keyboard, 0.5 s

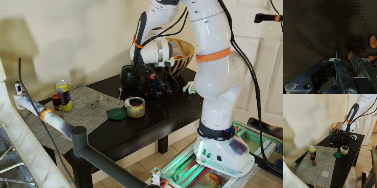R 69 826 1361, 2 100 -2, -59 3 81, 23. Camera 845, 0 52 86, 100 0 0

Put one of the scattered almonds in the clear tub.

-
